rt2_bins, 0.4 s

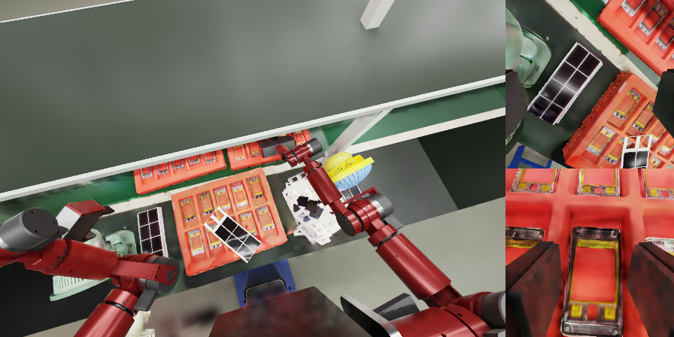R 660 -194 57, 67 2 -74, 3 -100 1, 38. L 419 430 299, 27 1 -96, 64 -75 17, 78. Camera 275 -8 904, 30 -8 -95, -25 -97 0

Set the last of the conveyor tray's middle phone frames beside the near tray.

0 129 113 129 129 130 119 132 128 128 128 128 128 128 1
